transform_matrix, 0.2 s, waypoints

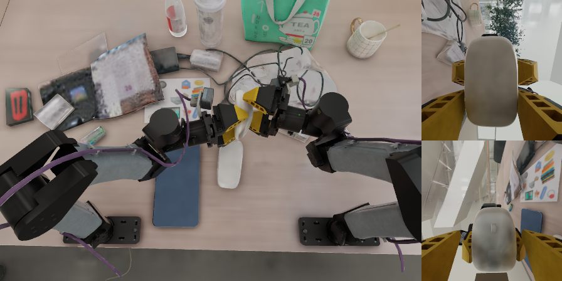R 276 -63 178, 27 96 -1, -2 0 -100, 92. L 241 -50 174, 26 -97 -2, 2 -2 100, 68. Camera -1 5 752, 32 2 -95, 1 -100 -2
right matrix: 0.961 -0.024 0.274 0.276 -0.274 -0.001 0.962 -0.063 -0.022 -1.000 -0.008 0.178; gripper: 0.092
left matrix: 0.966 0.021 0.258 0.241 0.258 -0.018 -0.966 -0.050 -0.016 1.000 -0.023 0.174; gripper: 0.068

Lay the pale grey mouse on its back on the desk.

right matrix: 0.949 -0.003 0.316 0.266 -0.316 -0.028 0.948 -0.124 0.006 -1.000 -0.027 0.178; gripper: 0.093
left matrix: 0.966 0.013 0.258 0.240 0.258 -0.011 -0.966 -0.049 -0.009 1.000 -0.014 0.177; gripper: 0.052
